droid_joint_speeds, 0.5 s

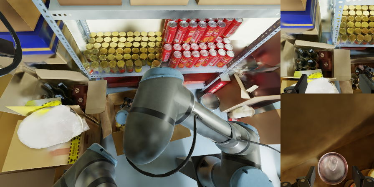R joints -23 -152 -113 -2 60 86, 452 66 121, 50 -18 -85, -34 -94 0, 67. L joints -45 -53 -110 -85 72 40, 374 367 794, 49 2 -87, 2 -100 -1, 87. Camera 148 58 1026, 41 -8 -91, -9 -100 4

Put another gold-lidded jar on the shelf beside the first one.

[0.00, 0.14, -0.06, -0.08, 0.00, 0.00, 0.31, 0.00, 0.00, 0.00, 0.00, 0.00, 0.00, 0.00]
